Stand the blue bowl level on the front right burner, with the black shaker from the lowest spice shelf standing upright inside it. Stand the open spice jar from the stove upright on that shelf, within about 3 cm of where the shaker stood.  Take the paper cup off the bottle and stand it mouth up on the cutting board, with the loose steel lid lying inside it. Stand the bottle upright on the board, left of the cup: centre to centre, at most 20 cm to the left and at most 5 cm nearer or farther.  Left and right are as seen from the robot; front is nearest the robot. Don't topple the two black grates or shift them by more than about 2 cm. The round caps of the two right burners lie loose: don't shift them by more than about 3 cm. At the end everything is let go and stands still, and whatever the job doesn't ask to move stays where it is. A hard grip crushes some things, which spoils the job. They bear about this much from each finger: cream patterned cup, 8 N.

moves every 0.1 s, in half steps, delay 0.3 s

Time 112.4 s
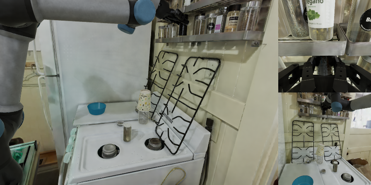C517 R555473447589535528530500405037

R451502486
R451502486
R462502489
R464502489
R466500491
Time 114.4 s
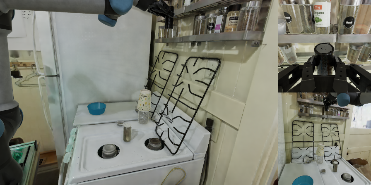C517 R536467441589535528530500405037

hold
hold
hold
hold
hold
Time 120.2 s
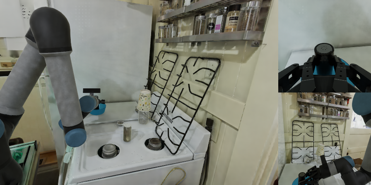C517 R434593475485534593599500515037

R500510500500500500526
R500506500500500500526
R500504500498500500526
R500504500498500500521
R498502500498500500506
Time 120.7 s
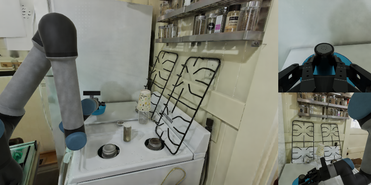C517 R434596475485534593599500516039

hold
hold
hold
hold
hold
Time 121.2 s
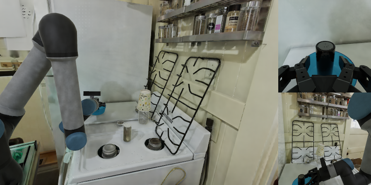C517 R434597475485535593599501515062

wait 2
R500484498
R502470498
R503444484
R507422470
R510406446
R511396428
R510418438
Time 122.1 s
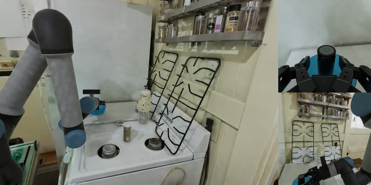C517 R434593474485535593599500516062

R506444454
R503468472
R501484486
R502494494
hold
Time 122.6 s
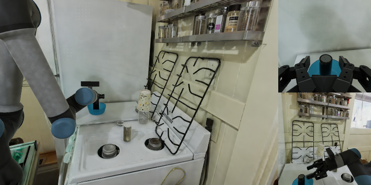C517 R435580466485535593599500516062

hold
hold
hold
hold
hold
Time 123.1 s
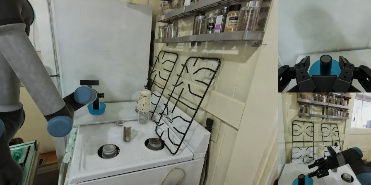C517 R435579465485535593599500516062

hold
hold
hold
hold
hold
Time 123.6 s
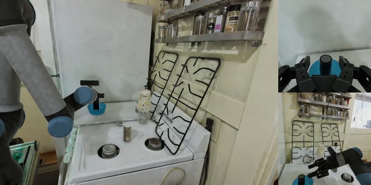C517 R435579465485535593599500515062

hold
R512502492500502500500
R543506474500510500500
R590516445500518498500
R639524407498530498500
R679534365498540500500
R704540327498548500500
R663532354500540500500
